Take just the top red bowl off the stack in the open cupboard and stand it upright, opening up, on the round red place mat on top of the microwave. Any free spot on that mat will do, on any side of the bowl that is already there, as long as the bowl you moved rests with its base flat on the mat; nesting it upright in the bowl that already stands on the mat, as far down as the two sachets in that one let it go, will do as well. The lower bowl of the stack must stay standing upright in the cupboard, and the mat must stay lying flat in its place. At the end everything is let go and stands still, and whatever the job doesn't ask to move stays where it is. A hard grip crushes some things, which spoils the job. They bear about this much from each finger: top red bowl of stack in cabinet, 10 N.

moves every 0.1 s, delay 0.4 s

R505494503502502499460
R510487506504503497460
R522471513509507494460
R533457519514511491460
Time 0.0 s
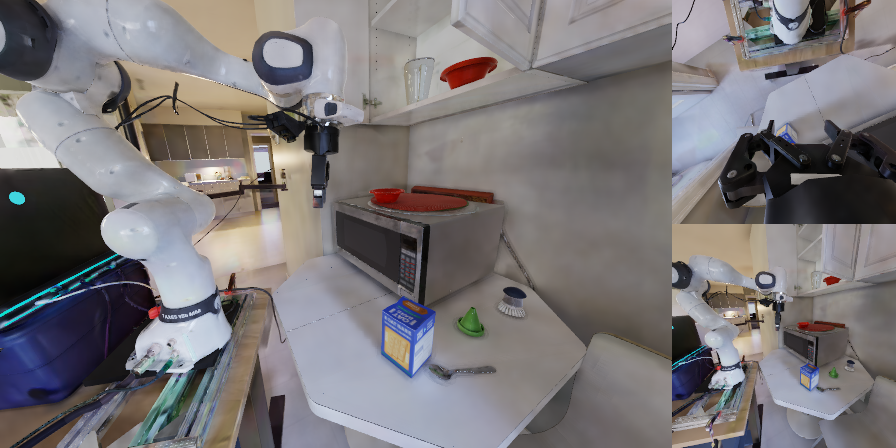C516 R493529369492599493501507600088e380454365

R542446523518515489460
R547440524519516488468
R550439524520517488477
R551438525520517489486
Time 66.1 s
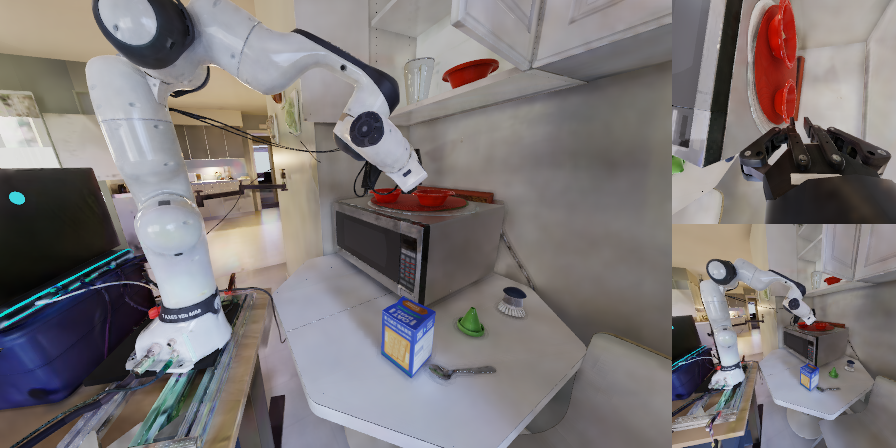C516 R571519424560535572523406526022e427450367

hold
hold
hold
hold
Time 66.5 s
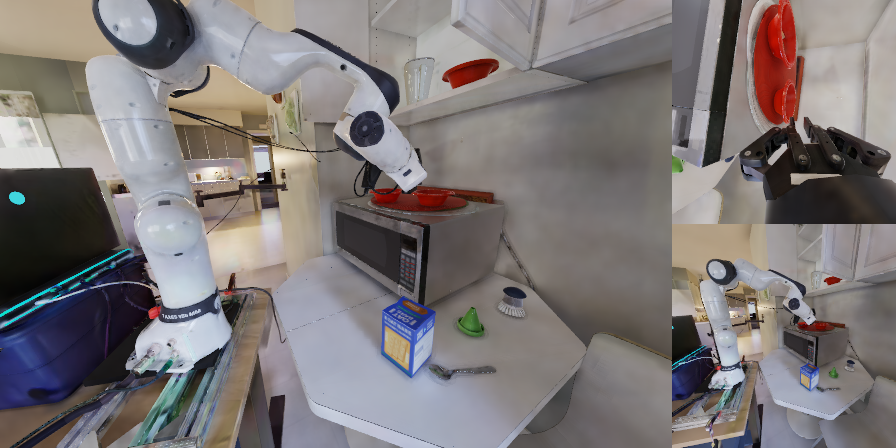C516 R571519424560535572523406526022e427450367

hold
hold
hold
hold
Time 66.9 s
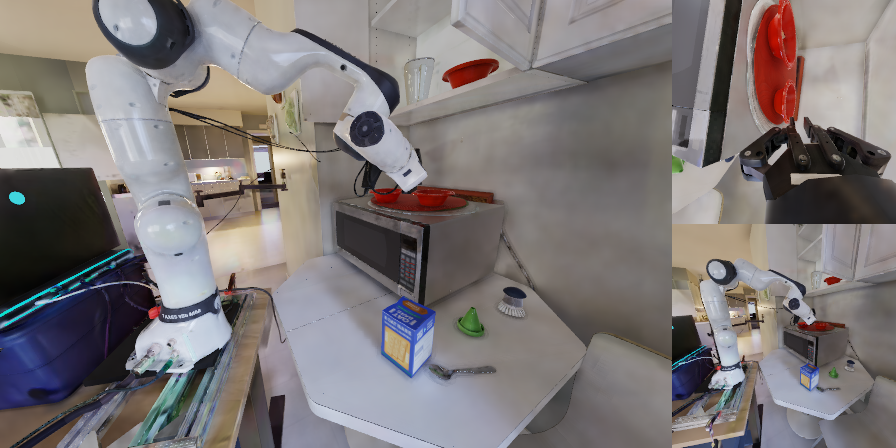C516 R571519424560535572523406526022e427450367

hold
hold
hold
hold
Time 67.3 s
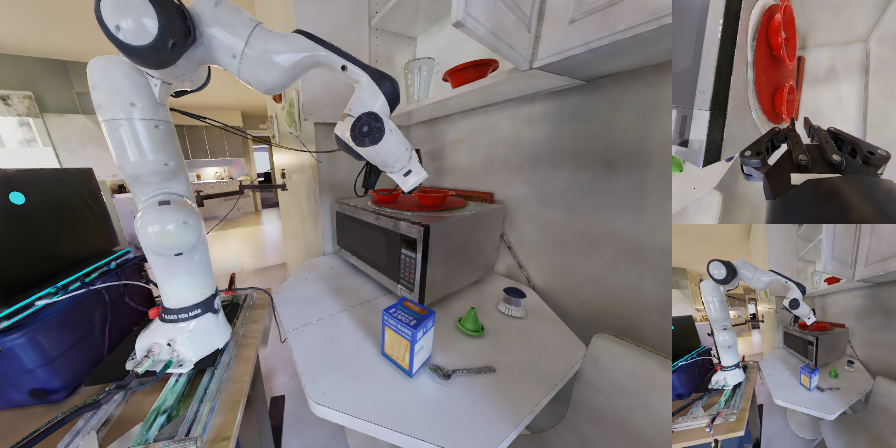C516 R571519424560535572523406526022e427450367

done
